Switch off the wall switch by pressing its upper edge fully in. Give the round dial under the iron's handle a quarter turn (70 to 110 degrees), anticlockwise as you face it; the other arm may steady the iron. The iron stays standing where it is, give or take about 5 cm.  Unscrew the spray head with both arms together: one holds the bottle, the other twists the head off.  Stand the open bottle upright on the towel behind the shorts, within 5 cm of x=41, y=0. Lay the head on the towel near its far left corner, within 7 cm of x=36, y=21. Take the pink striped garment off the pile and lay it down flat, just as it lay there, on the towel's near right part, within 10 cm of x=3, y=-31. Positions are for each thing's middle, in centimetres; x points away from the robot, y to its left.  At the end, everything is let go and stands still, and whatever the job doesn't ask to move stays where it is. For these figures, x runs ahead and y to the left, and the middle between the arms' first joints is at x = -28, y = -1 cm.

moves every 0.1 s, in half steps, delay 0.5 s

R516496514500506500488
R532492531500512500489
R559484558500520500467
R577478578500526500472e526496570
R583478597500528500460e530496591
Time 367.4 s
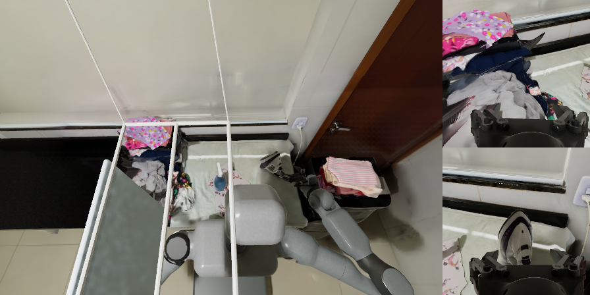C558 R595773390476559577596500529090e649716247 L403769358528558576593502464089e406740217

R580488602498526498468
R569498611500524500468
R560502620502522502482
R552514623500518500483
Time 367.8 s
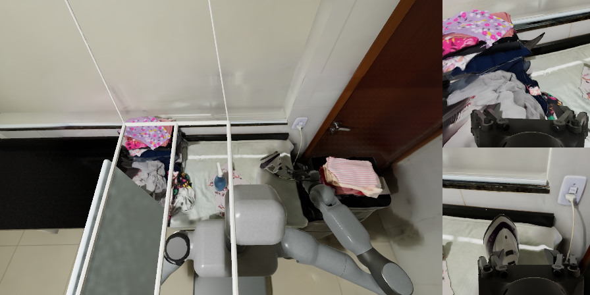C558 R605771397486560579598501517065e652718253 L403769358528558576593502464089e406740217

R547518628502516500490
R533526629502514502487
R525534630500510502493
R514540627
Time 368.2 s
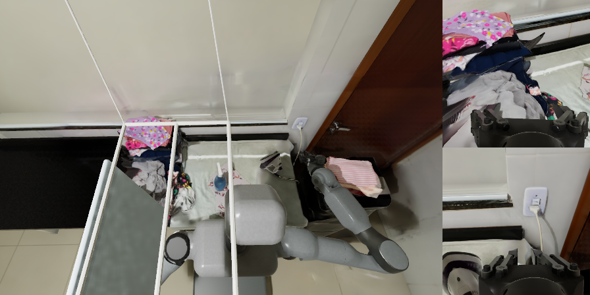C558 R623769418502560580600500497021e656719272 L403769358528558576593502464089e406740217

R506544624
R500542605
R498538589
R497526563
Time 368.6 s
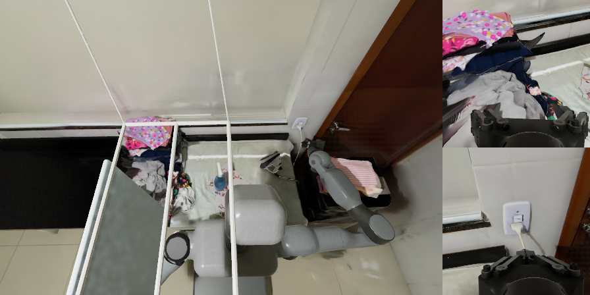C558 R633772443512559580599500485001e656724296 L403769358528558576593502464089e406740217

R497520543
R498510520
R499506506
hold
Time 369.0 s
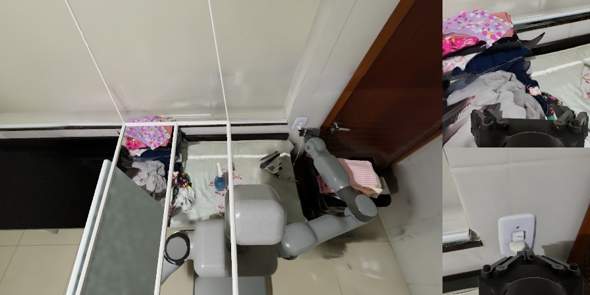C558 R636779465512559580599501484000e651728315 L403769358528558576593502464089e406740217

hold
hold
hold
hold
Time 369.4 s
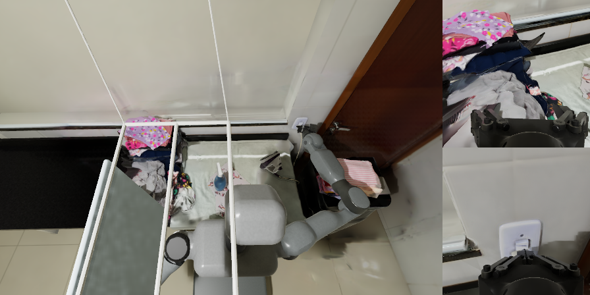C558 R635782473512559580599501484000e647729323 L403769358528558576593502464089e406740217

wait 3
R500504504
R499506508
R499506506
R499504508
R499504510
R497502510
R497500510e493488513
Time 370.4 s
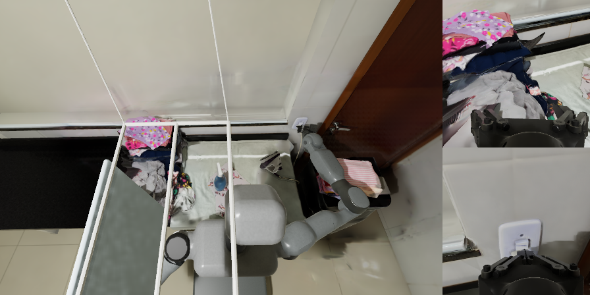C558 R636783473512559580599501484000e647729323 L403769358528558576593502464089e406740217

R499500510e495484513
R501494510
R499492510
R499494508
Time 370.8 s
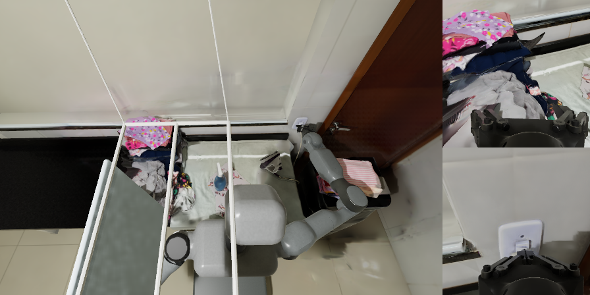C558 R635784475512559580599501484000e646730325 L403769358528558576593502464089e406740217

R499494508
R500500500
R500500500500500500500
hold
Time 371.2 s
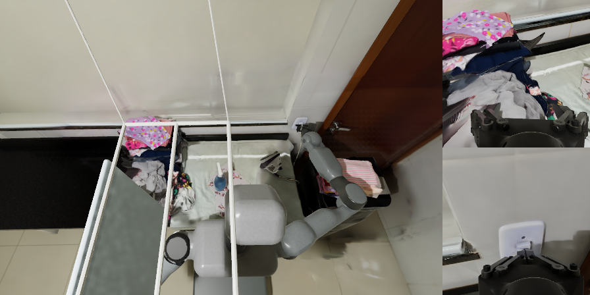C558 R635784477513559580599500484000e646728326 L403769358528558576593502464089e406740217

hold
hold
hold
R499496492
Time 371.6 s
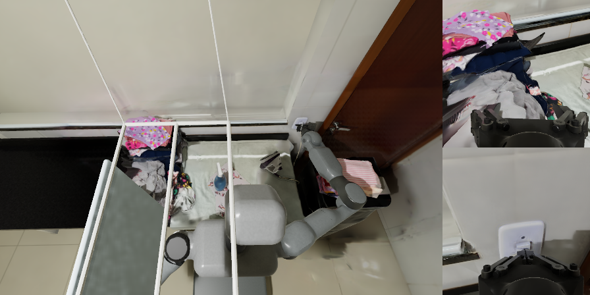C558 R636785477513560579599500484000e645728327 L403769358528558576593502464089e406740217

R498492484
R500490484502502500500
R501486488
R497492492
R500496496
R500496498
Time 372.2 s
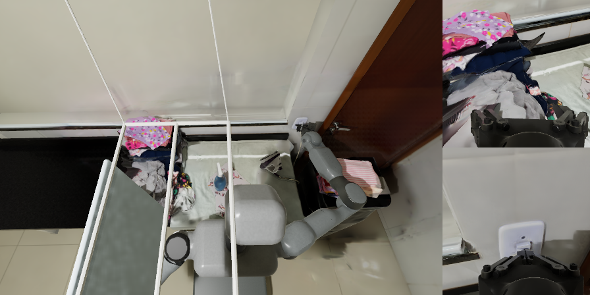C558 R635785476513560579599500484000e646728326 L403769358528558576593502464089e406740217

R500496498
R498496498
R498496498
hold
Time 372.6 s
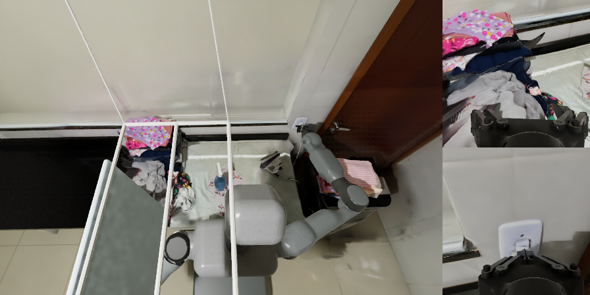C558 R636783474513559580599500483000e647728325 L403769358528558576593502464089e406740217

hold
hold
R499498506
R499498510
R499498512
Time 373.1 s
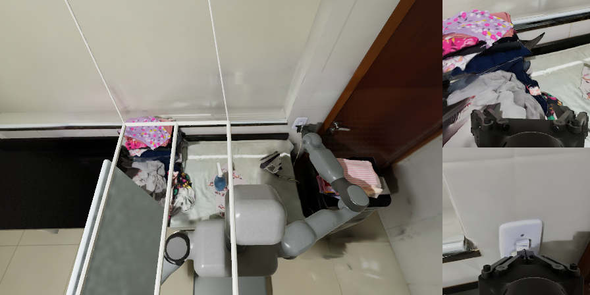C558 R635783474513559580599500483000e647728324 L403769358528558576593502464089e406740217

R499498512
R499498510
R499500510
R499500510
R499500508e497486508
R499500508e497484508
R501498508
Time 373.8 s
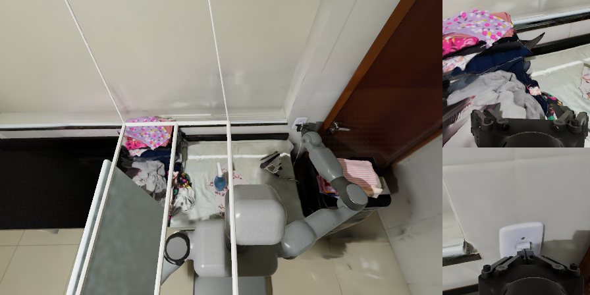C558 R635783476513559580599500483000e646728326 L403769358528558576593502464089e406740217

R501496510
R501498510
R500500500
R500500500500500500500
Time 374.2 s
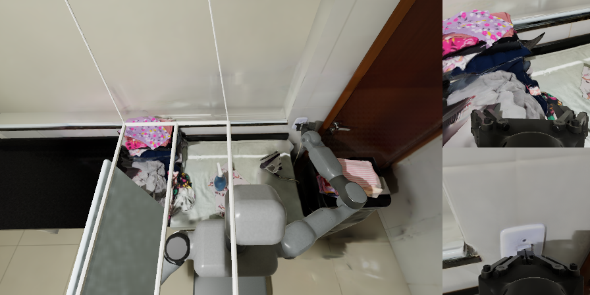C558 R635783477513559579599500483000e645727327 L403769358528558576593502464089e406740217

hold
hold
hold
hold
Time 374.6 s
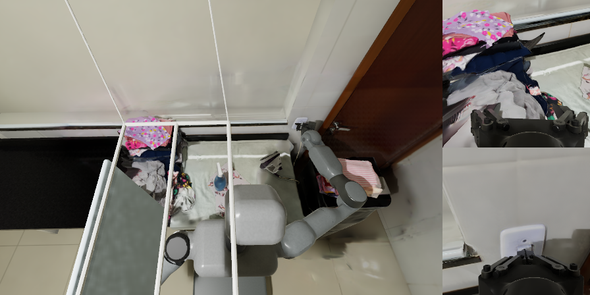C558 R635783477513560579599500484000e645726328 L403769358528558576593502464089e406740217

R500490484 L511496507503508506500
R500480466 L519494512508516513500
R499464434502498500514 L537490522513528523500e481464508
R496454410502496500505 L552488528515536528500e474460515
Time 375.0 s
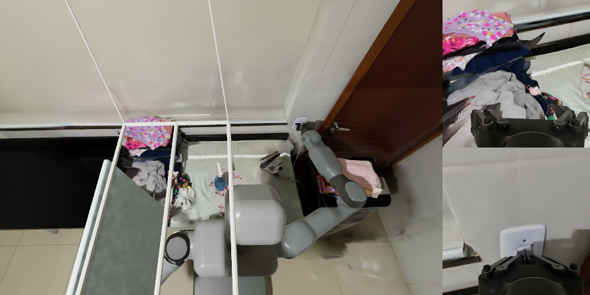C558 R635783477513560579599500484000e646726327 L403769358528558576593502464089e406739218

R489456388500490500506 L558486532518540534494
R482458377498482500500 L560484533520542534494
R479462371498480500508 L562482533518542534493
R482460373500480500507 L562482533518542536500
R472468378500478500510 L562482533520544536495
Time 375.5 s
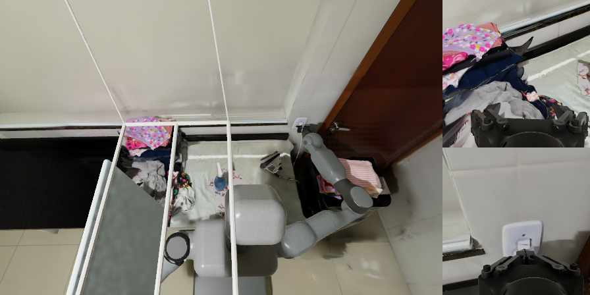C558 R634779468512560579599500485004e649724319 L408767361532556576586517452089e403736219

R466472381500476500507 L560482533520544534500
R451482387502474502514 L558482536520542534495
R443486392504472502511 L558482536520542536500
R430498397506468501517 L561482537520542536495
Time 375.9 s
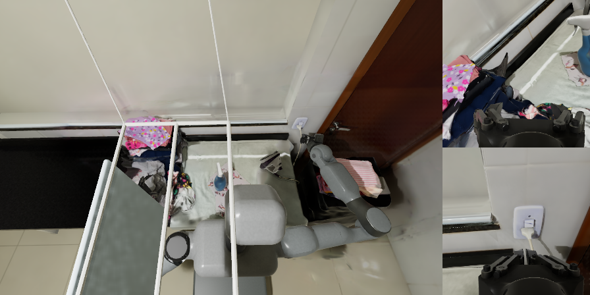C558 R628771444501561579600500498009e656722297 L419763368540555573560545434082e396733227

R424504400506468501512 L561482537520544536500
R417514403504468504517 L559486538520544534500
R411514407506466503511 L555488540520542534500
R406522418507466505516e480466446 L555488542520542534500
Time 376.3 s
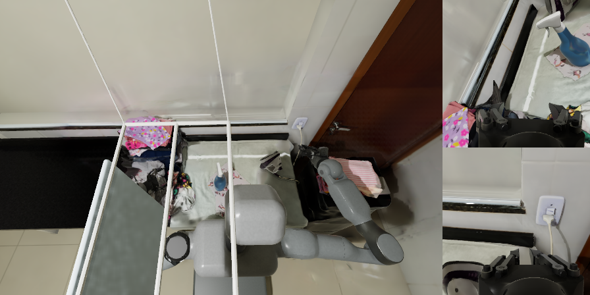C558 R617766421485560578598501519023e657722274 L431760376547557568523566429077e388731238

R403528426507468505511e486464467 L557488544522542536500
R396540437505468506512 L557492544522540536495
R387540448505468511507 L559492544520542534495
R379544461508466513509 L558494546520542534495
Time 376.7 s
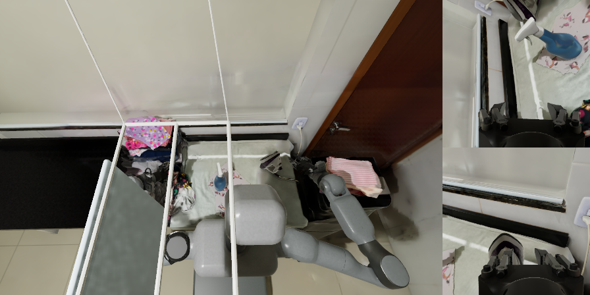C558 R599765402464555575590500543042e653721257 L444758383552561560481577439073e381728255

R374548468508466513507 L556494548520542534500
R370552468508466513509 L558496546520542534500
R372550472508466513507 L556494548520542534500
R370552474508466515509 L556496546520542534500
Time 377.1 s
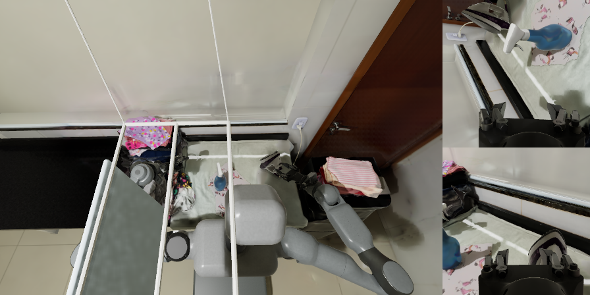C558 R578769390444547568577500563057e651717252 L456757391553566553445574462071e377723274

R371552476508464515507 L556494548520540534500
R375558482504462516505 L556496546520540534500
R382556493504460516500 L556496546520540532500
R401552497503464512500 L547498539515532526495
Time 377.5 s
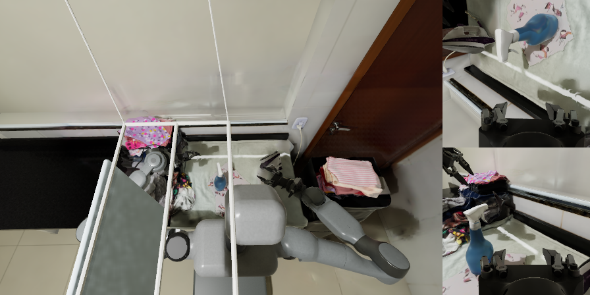C558 R553776384425535556560500580068e655718267 L468757401551573546420559494067e378718295

R417546499503468510500 L530498533513526525495
R442532501501478508500 L517500524510518519500
R458526501498486504500 L508502517506512513500
R480514498500492502500 L505502508503506506500e515468506
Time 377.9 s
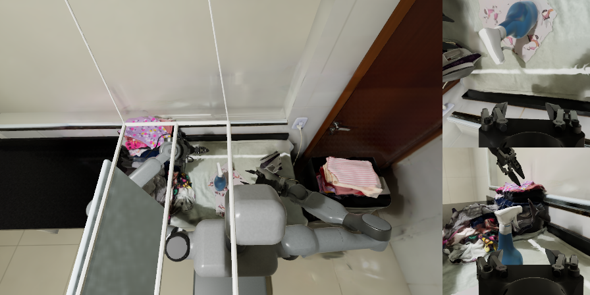C558 R529784381410522538539500592076e656724294 L480756410545578543411536528067e383711314

R492506499 L498498504
hold
hold
hold
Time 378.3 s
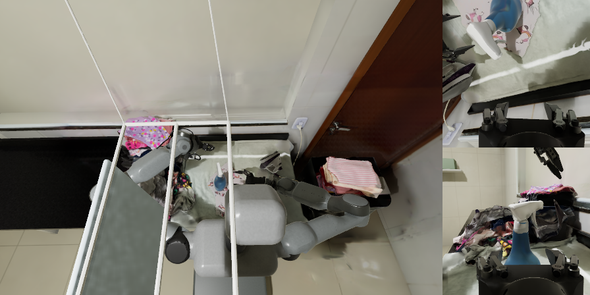C558 R515791381403515520520500598076e650731316 L487756416541581542414519547063e391695322

hold
hold
hold
hold
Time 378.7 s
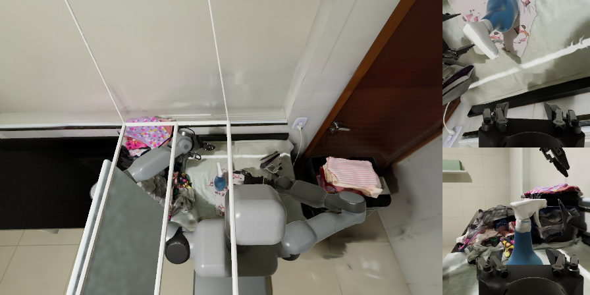C558 R513792381403514518518500598076e649732319 L487756416540581542414517548063e392692323

R484502504
R469504508
R453506507
R445508508
R442506507498498500493
R442506505498498500494
R456504505500500500493
R468504502
R484504500
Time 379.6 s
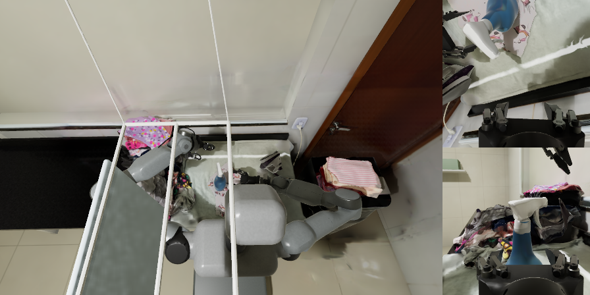C558 R507793383403514519519500598076e646734324 L487756416540581542414517548063e392692323

R494502499
hold
hold
hold
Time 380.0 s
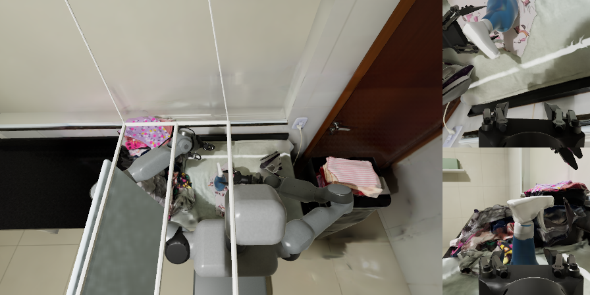C558 R497794385403514518518500598069e642737331 L487756417540581542414517548063e392692323

R500502502500500500460
R500500502500500500460
R500500500500500500460
R500498498500500500460
R500498498500500500460
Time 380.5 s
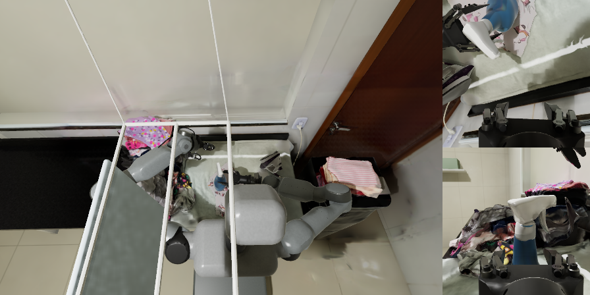C558 R496795385403514518518500598068e641738332 L487756417540581542414517548063e392692323

R500500500500500500460
R500500500
hold
hold
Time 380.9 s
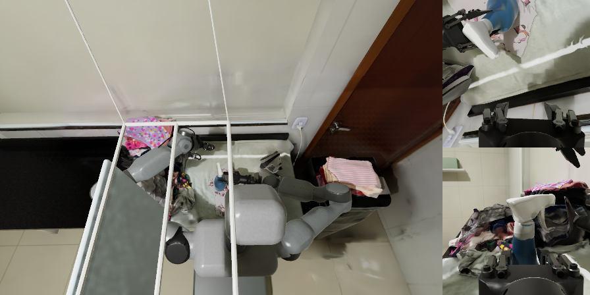C558 R496795385403515518518500598045e641738332 L487756417540581542414517548063e392692323

hold
R499482510
R500464520
R502450538506504499490
R500444550510510501490
R501462566520520496490
R500480574527528491490
R500486574529532491490
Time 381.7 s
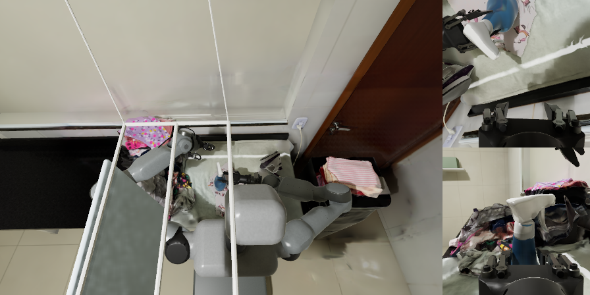C558 R496794386403516518518501598045e641737332 L487756417540581542414517548063e392692323

R496486569527532493490
R494492569527532493490
R492494569527530491490
R492494569527530491490
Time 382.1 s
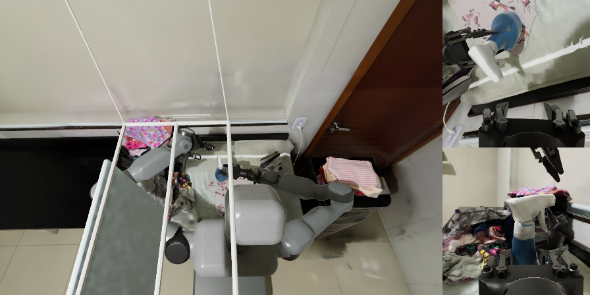C558 R497789398406517531530490595045e641736332 L487756417540581542414517548063e392692323

R494494573529532491490
R494496569527530491490
R489496566525528491490
R489494549519520494490
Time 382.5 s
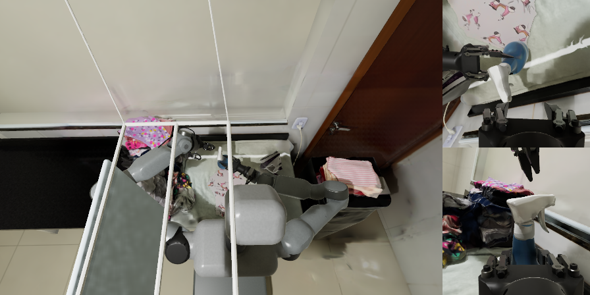C558 R499788415419515557550468580045e637739336 L487756417540581542414517548063e392692323

R488494534514512496490
R494494517506506499490
R497492506
R498492502
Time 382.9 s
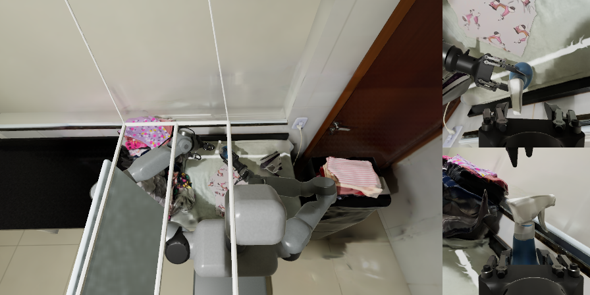C558 R501788430436508577564449558045e629745343 L487756417540581542414517548063e392692323

R498492502
R498492502
R498492502
R498492502
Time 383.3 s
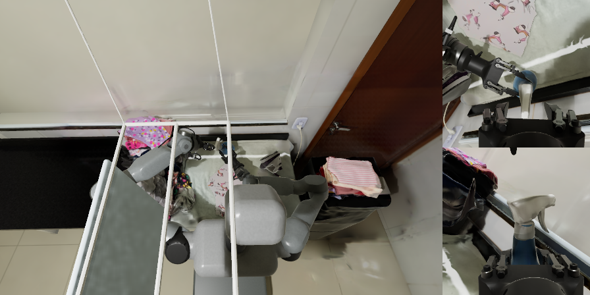C558 R500788436443504582566443549045e623748347 L487756417540581542414517548063e392692323

R498494502
R498496502
hold
hold
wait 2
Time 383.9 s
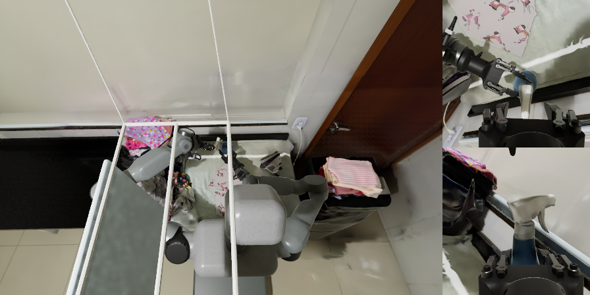C558 R499788436443504582567444549045e622748348 L487756417540581542414517548063e392692323

L507514507
L512526515
L519548524498502502500e527480529
L522558532e537476538
L518554530
L515550526500500502500
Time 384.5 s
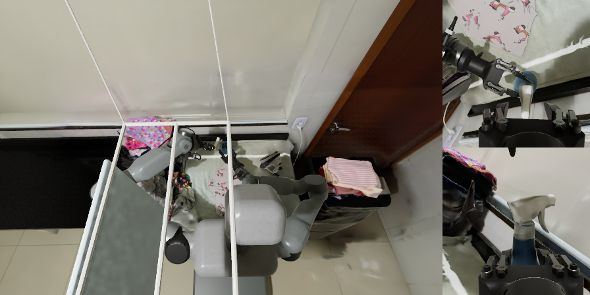C558 R499788436443504582567444549045e622748348 L488756417540581543414517548063e393691323

L517548524500500500494
L517546522500500500494e534486530
L510536519500498500494e533476522
L504526516
